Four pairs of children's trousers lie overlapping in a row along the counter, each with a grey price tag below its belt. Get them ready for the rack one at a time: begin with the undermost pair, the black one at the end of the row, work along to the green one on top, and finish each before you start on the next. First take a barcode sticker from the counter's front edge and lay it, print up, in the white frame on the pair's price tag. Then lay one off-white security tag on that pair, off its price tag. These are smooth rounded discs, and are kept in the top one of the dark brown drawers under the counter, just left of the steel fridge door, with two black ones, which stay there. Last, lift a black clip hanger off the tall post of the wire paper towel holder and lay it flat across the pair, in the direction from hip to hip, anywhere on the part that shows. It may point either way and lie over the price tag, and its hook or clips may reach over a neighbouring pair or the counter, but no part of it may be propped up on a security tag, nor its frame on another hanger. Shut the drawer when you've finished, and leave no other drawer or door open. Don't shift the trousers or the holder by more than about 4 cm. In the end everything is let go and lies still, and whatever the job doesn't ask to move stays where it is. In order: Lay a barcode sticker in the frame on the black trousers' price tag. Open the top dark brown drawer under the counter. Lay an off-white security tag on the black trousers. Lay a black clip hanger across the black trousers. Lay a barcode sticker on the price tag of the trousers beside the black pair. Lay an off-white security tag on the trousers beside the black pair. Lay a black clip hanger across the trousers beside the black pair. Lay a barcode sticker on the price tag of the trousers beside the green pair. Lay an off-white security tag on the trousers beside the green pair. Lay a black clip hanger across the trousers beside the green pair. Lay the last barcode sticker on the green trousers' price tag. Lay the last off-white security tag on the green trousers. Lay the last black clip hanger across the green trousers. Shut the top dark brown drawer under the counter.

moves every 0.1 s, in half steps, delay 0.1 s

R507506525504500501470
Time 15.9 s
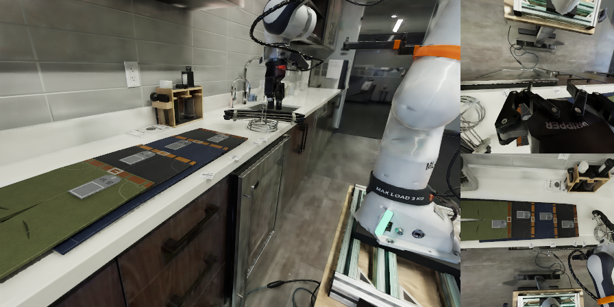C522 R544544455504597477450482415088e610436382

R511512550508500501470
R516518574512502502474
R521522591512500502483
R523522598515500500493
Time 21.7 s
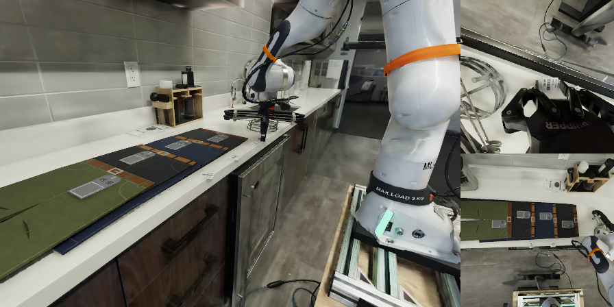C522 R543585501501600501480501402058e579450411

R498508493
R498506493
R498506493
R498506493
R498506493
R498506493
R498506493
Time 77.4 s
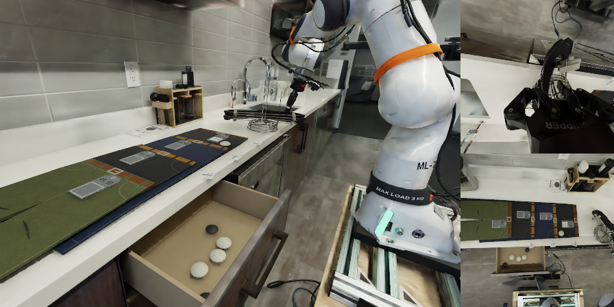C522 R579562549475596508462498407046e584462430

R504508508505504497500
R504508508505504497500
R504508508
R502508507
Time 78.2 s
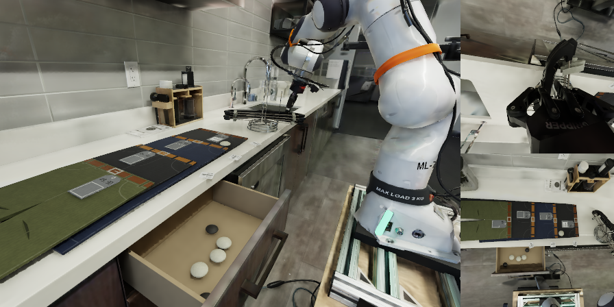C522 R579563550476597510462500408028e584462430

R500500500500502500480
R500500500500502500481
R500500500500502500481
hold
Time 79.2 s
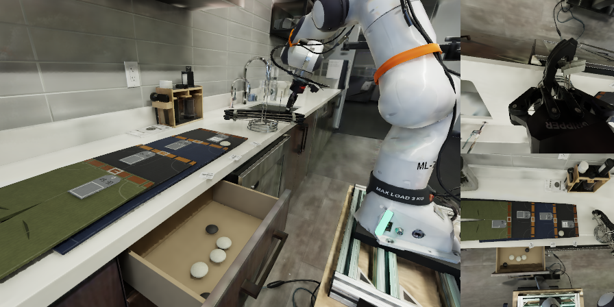C522 R579563550476596511460500408023e584461430

R501362496
R501388490496496499490
R502428488495496496490
R504466487493496496490
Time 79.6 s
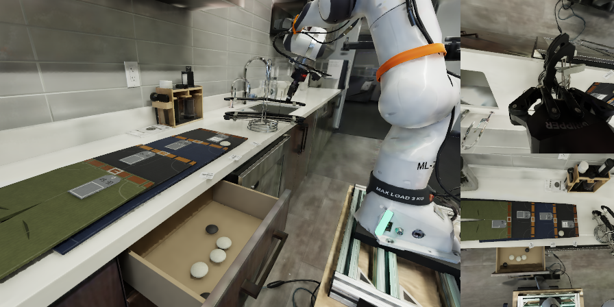C522 R579547552474596513459502409023e587458426

R506490487494496494490
R506494489494496494490
R505494491494496494490
R504492495495496496490
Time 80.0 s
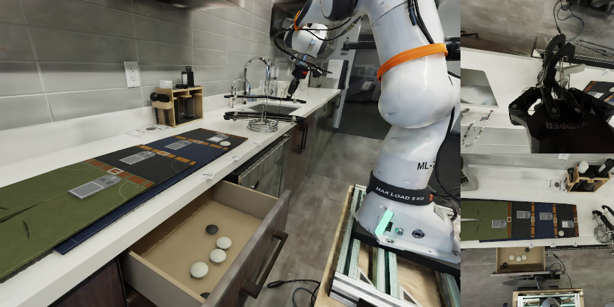C522 R579546550475596512460501408023e587456425

R504492501
R503494503
R503500505
R501504504
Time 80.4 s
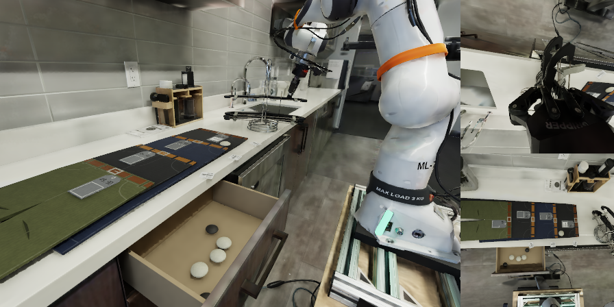C522 R579544550476596510461500408023e587457425

R501504503
hold
hold
hold
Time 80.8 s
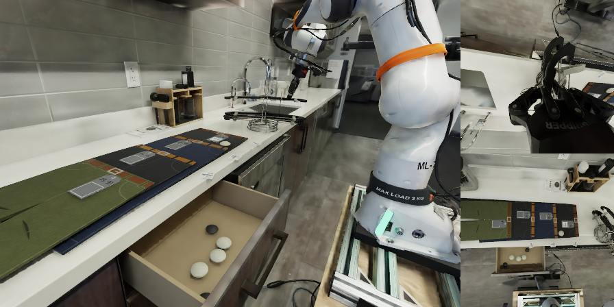C522 R580545550476597510461500408023e587457426

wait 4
R498452499
R498404499
R498362499
R499336496
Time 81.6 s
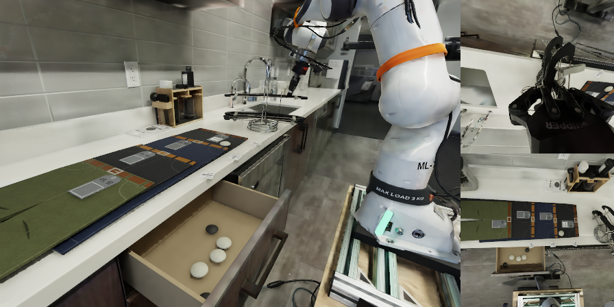C522 R579539551476597509462500408023e588457425

R500330494
R502334494
R503342499
R504348501
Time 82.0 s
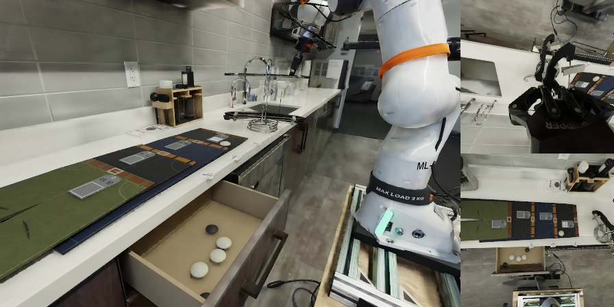C522 R579513550475596510462500408023e591454423

R491362495
R477374486501504496490
R455418475501506496490
R439458462499506496490
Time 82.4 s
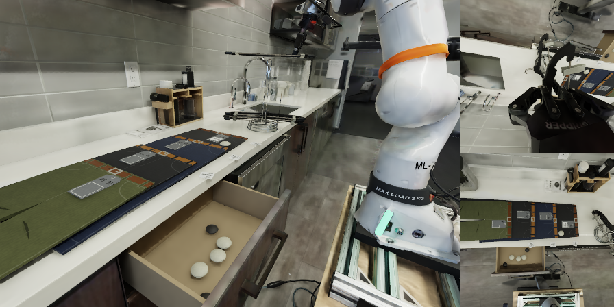C522 R578491547475596510461500408023e593453423

R428490448499506497490
R425506434498506499490
R423514427501506504490
R424518423502508507490
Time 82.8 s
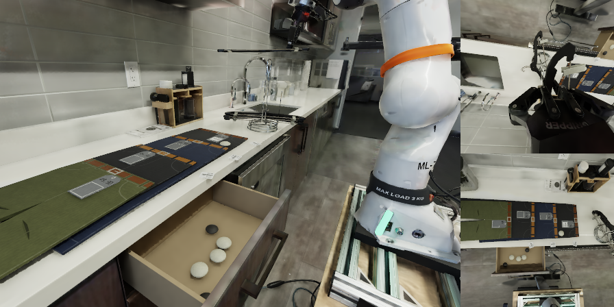C522 R569487541479597510458500409023e591450418

R427526420502508507490
R428534416502506507490
R427546418502506507490
R429556421502506507490
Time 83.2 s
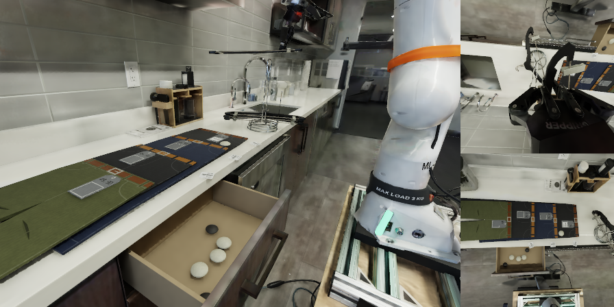C522 R559489532480597511454501411023e592445408

R434566424502508507490
R437574427504508508490
R442578431504508508490
R446580432504508508490
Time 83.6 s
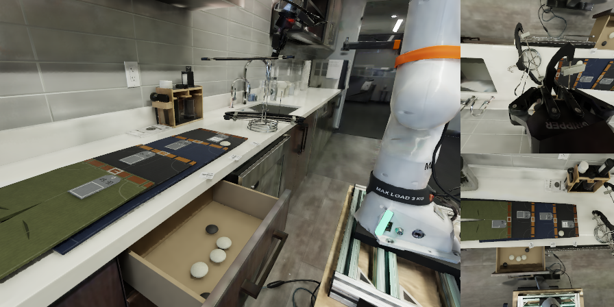C522 R550498524481597512450500414023e596441400

R447580435504508508490
R449580436505508506490
R449580437505508506490
R449578437505508506490
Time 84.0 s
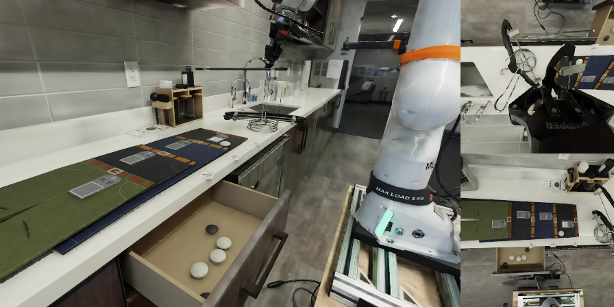C522 R543510517480597512445500416023e599439396

R450578438505508506490
R450576438505508504490
R450576438505508504490
R450576438505508504490
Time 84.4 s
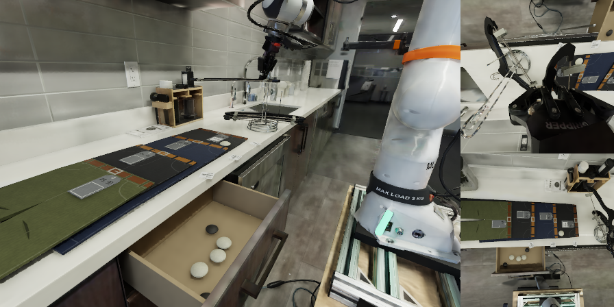C522 R536521511481597513441500419023e600439394

R452574441505508504490
R452574441505508504490
R454574441505508504490
R453574443505508504490
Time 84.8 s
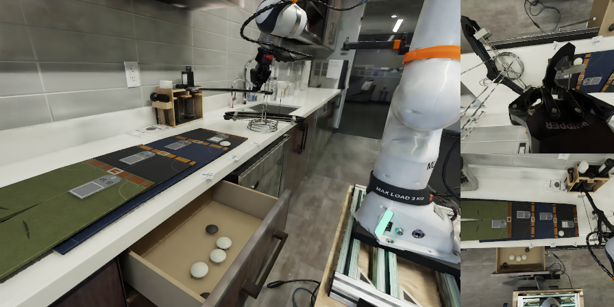C522 R529533504481597514437500422023e598439393

R452576445505508504490
R452578447503508503490
R453580449504508501490
R453580451504508501490
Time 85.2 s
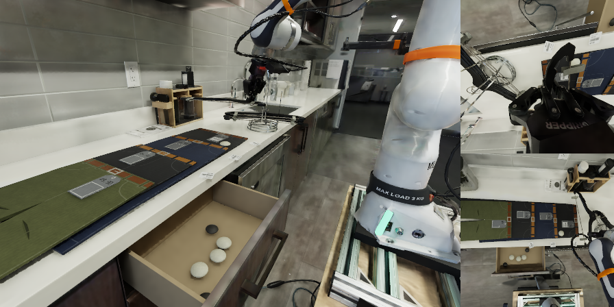C522 R523543496482597515434499425023e596439393

R452582453506510502490
R452582453506510502490
R459588458506508502490
R466590462506506502490
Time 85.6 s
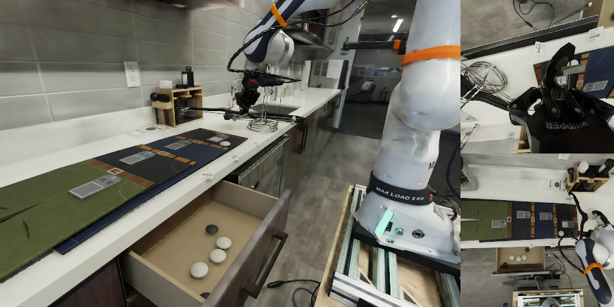C522 R516555490483597516430499429023e591440394

R475596473503504503490
R483598480
R487600488
R492602493
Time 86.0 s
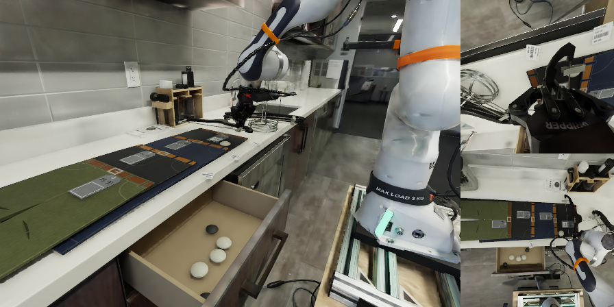C522 R513569486484597517428500431023e584443397

R495582496503496503490
R499560497505496504490
R498532499505496504490
R499514497503496503490
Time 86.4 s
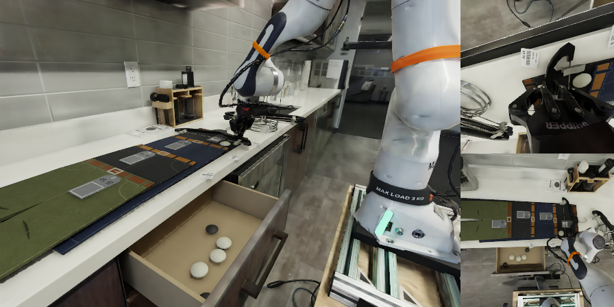C522 R512580486484597518428500431024e577447401

R500506494
R500504494
R500504494
R500504494
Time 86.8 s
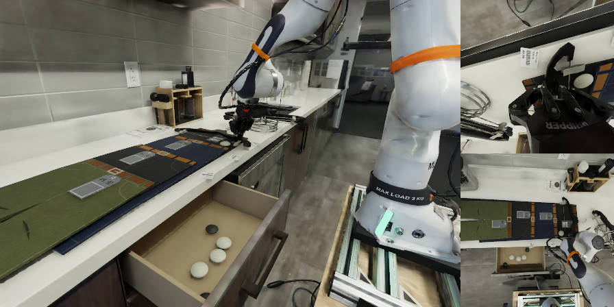C522 R512581486484597518428500431024e576447401

R502504494
R501504496
R503502497501500503514
R503502497501500503513
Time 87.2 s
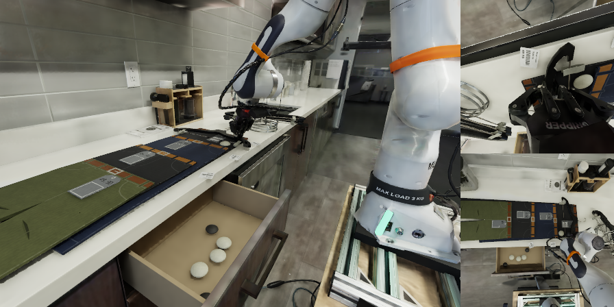C522 R512581486482597518429500430024e576447401

R503502497500500500513
R501500496500500500505
hold
hold
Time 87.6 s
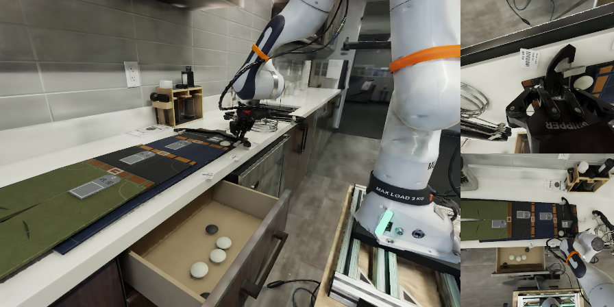C522 R512582486482597518429500430037e576447401

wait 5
R501464498
R501430496
R510402488
R521388475
R523418474
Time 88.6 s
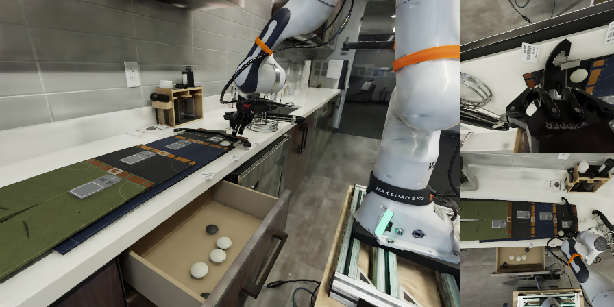C522 R511574487481596520429501429037e580445399

R523452474495502496500
R521484479495504496500
R517502486495504494500
R513508492497502495500
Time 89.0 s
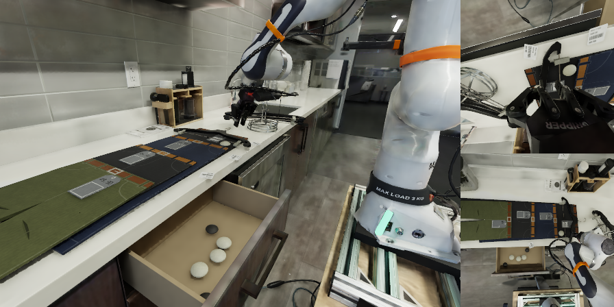C522 R513564484479596519429499429037e588441395

R510506495497502495500
R507502498
hold
hold
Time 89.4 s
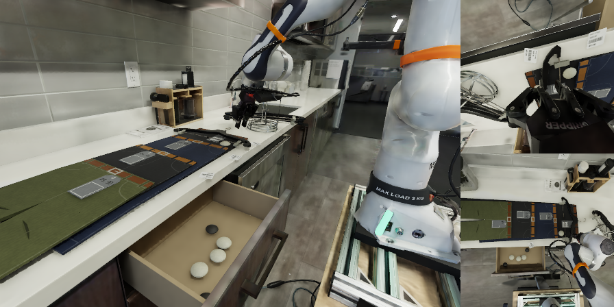C522 R514566483481596519429500430037e588441394

R499498502
R497496503
R497496503
R497496503
R497498503
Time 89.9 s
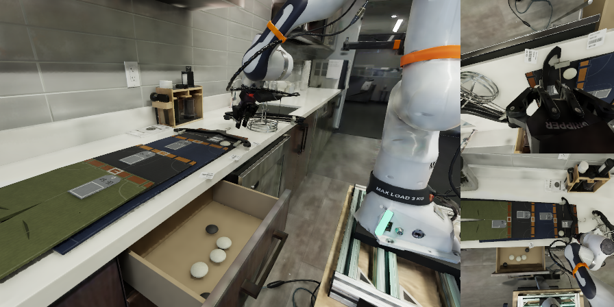C522 R515566483482597518429500430037e588441394

hold
hold
hold
hold
R506504500499484496524
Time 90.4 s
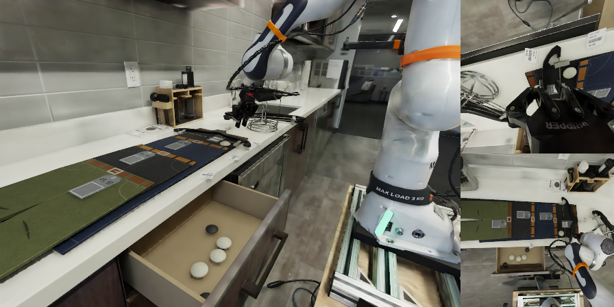C522 R514565483482597518429500430037e588441394

R513506500500468494524
R518506502501454490520
R523506505499448491511
R523506505499444491500
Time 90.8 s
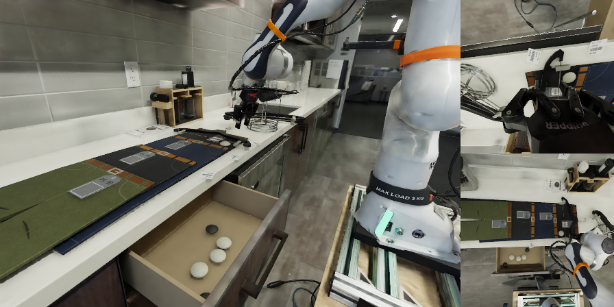C522 R516566483483597516439503420059e589441395

R523506505499444491500
R520508502498444493500
R518508502496444492500
R516510501496442492500
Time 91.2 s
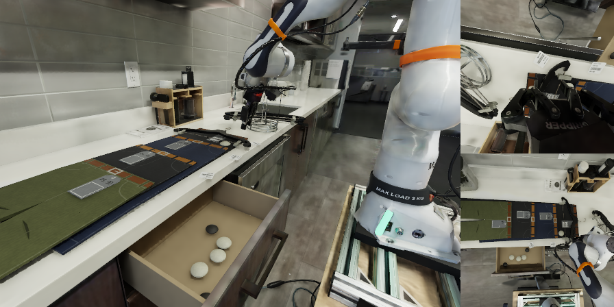C522 R520566483486598511464505407060e589441395

R516510503498442493500
R516510503498442493500
R516512503498444493500
R515514505498444493500
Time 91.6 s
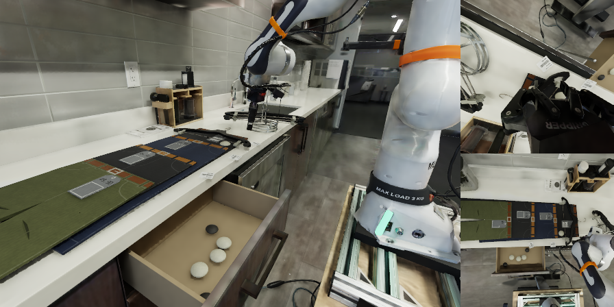C522 R524567482489599506492505400060e590441396

R515514507499442491500
R517516507499442491500
R517516507499442489500
R518516510499444489500
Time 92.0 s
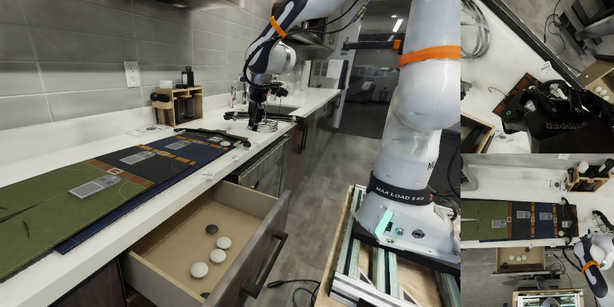C522 R527568482492600502519504402060e589441396

R518514510499446489500
R512512510500456494500
R512512510500458494500
R514512509500456494500
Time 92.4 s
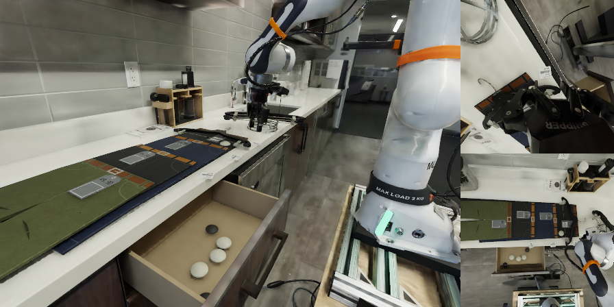C522 R530569482497600501542502409060e589441397

R512512508500460494500
R506512508499472496500
R501510509499484497500
R498508508501490498500
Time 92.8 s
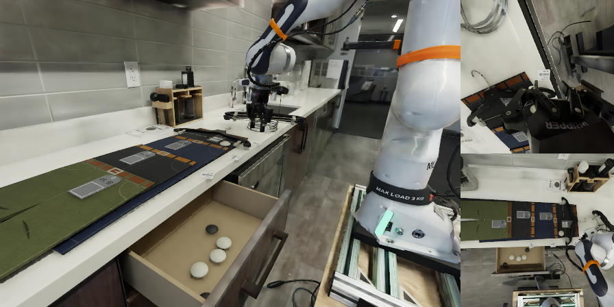C522 R532569482500600500556500417060e589442397

R498508508501492498500
R498508508500494500500
R498508508
R498506506
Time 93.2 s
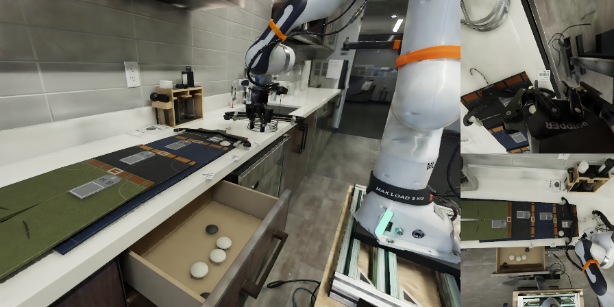C522 R532570482500600500559500419060e588442398

R497504503
R496502501
R496500499
hold
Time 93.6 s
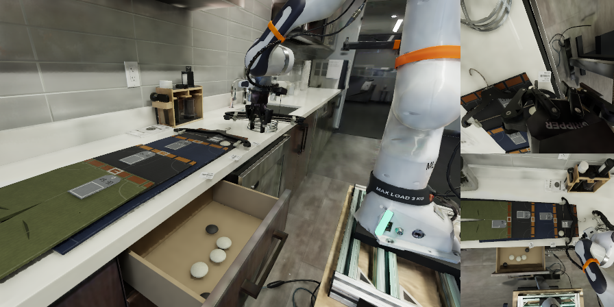C522 R532570483501600500559499419060e587442399

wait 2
R497524501
R497544503
R496556505502498501500
R499562504
R499558502
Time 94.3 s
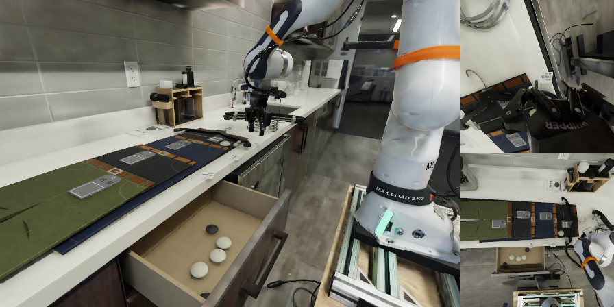C522 R532575484500600500559499420060e585443400

R500548500
R500538500
R500528500
R500524500
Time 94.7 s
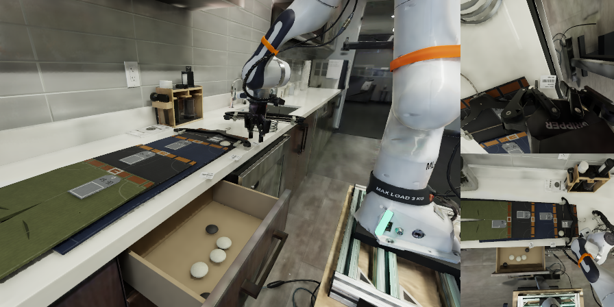C522 R531582484501600500560499420060e581446403

R500516500
R501514498
R501512498
R501512498
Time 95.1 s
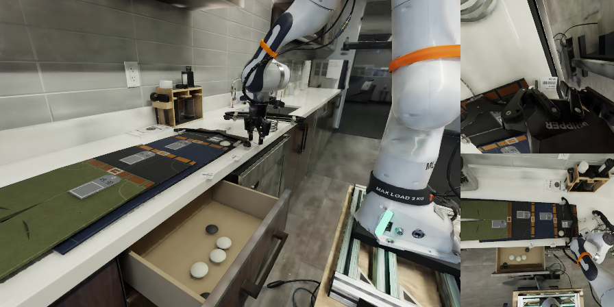C522 R531584484501600500560499420060e580447404

R501512498
R501512498
R501512498
R499510497
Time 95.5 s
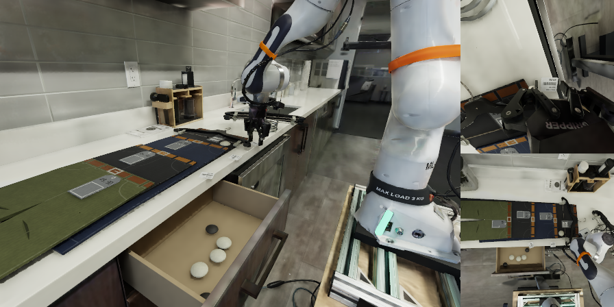C522 R531585484501600500560499420060e579447405

R499508497
R501506498
R501506498
R501506498
R501506496
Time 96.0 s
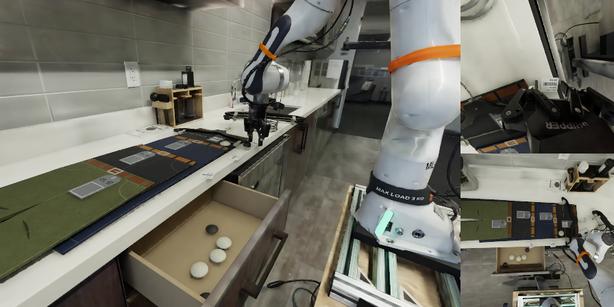C522 R531586484501600500560500420060e579447405

R502504494
R504504495
R504504495
R504504495
